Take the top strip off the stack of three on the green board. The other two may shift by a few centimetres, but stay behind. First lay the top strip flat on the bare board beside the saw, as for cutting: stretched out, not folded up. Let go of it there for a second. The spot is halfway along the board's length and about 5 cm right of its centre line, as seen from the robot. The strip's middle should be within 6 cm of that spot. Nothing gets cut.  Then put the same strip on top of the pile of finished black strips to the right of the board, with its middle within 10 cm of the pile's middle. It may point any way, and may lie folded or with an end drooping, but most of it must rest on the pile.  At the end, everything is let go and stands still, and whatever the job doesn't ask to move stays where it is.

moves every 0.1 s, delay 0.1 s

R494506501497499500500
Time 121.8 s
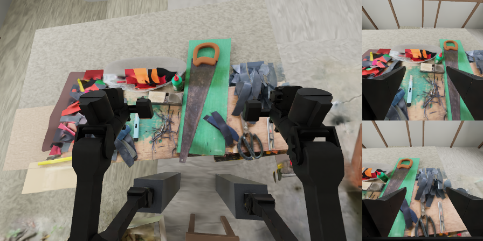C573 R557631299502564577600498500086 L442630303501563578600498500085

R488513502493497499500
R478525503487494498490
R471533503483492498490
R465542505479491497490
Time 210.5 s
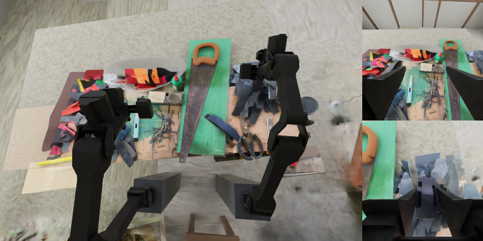C573 R570679348505592540599500488036 L442630303502563578600498500085

R501503501
R501505501
R500504501
R500505500
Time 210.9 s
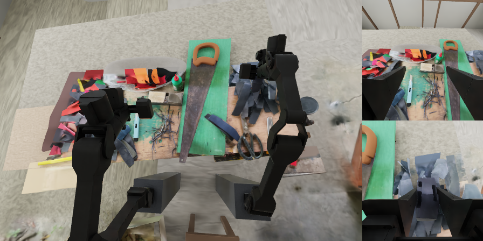C573 R570680348505592540599500488036 L442630303502563578600498500085

R500500500
R500500500
hold
hold
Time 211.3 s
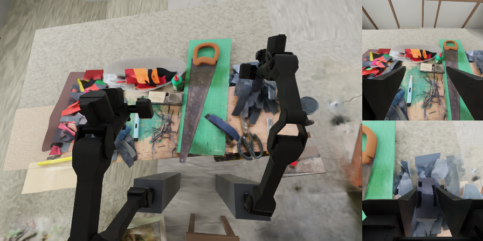C573 R570680348505592540599500488036 L442630303502563578600498500085

R500502500500500500515
R500501500500500500515
R500500500500500500510
hold
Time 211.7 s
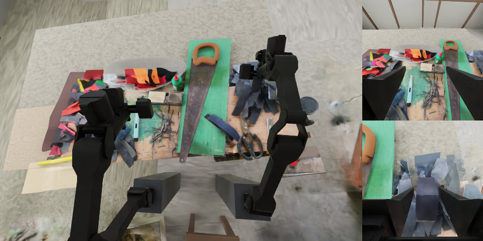C573 R570680348505592540599500488052 L442630303502563578600498500085

hold
hold
hold
R501493497
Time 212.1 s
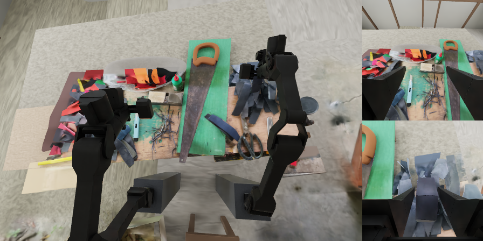C573 R570680348505592540599499488050 L442630303502563578600498500085

R499484496
R499469489
R497458483
R496457479
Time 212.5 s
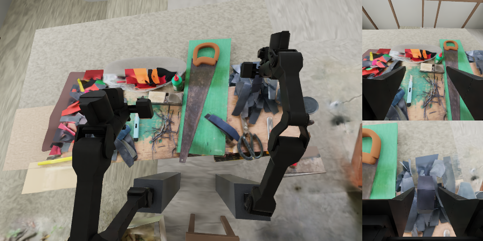C573 R570672345505592540599499488050 L442630303502563578600498500085

R496460477
R498477486
R500491495
hold
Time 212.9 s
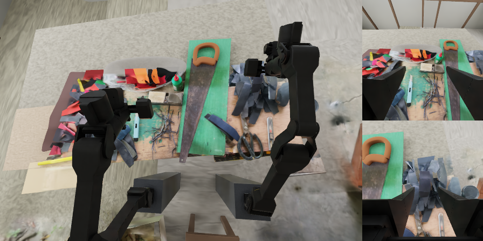C573 R569659339505591540599499489050 L442630303502563578600498500085

hold
hold
hold
R500502501500500500490
R499504502500500501490
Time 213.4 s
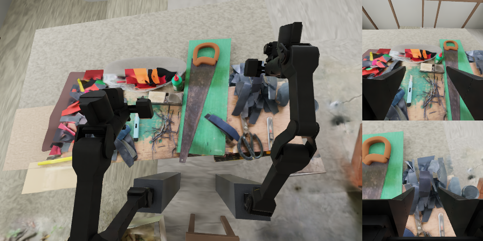C573 R569659339505592540599499489047 L442630303502563578600498500085

R500505502
R500504501500500500505
R501505501500500500489
R501503501501500500489
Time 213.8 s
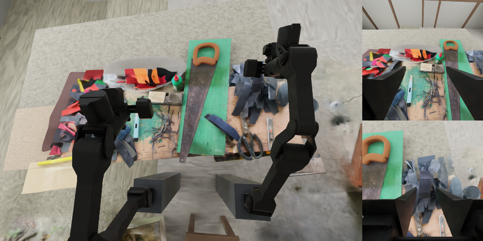C573 R569661339505592540599500489035 L442630303502563578600498500085

R500503501
R500503501
R500503501500500500489
R500503501500500500489
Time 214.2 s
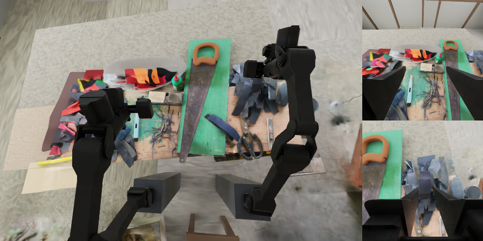C573 R569663340505591540599500488025 L442630303502563578600498500085

R500504501
R500504502
R501505501500501500491
R501505501500501500491
